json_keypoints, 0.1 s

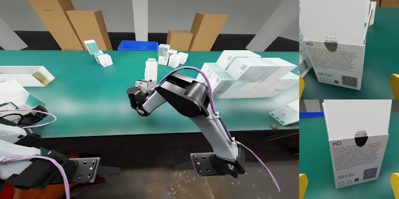R 439 -7 67, 94 -34 -7, -34 -94 1, 92. L 242 630 75, 73 67 -16, 68 -74 -1, 92. Camera -12 -5 466, 64 -4 -76, -4 -100 2
{"right": {"points": [326.1, 33.6, 75.4, 457.7, 46.2, 66.3, 419.8, -59.7, 67.1]}, "left": {"points": [154.8, 549.1, 93.4, 279.7, 588.3, 74.1, 203.9, 670.7, 75.3]}}

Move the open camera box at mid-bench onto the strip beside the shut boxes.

{"right": {"points": [335.3, 24.9, 73.4, 466.9, 39.2, 64.1, 430.0, -67.6, 65.0]}, "left": {"points": [158.8, 561.5, 88.6, 283.5, 599.3, 63.5, 206.9, 682.4, 63.0]}}
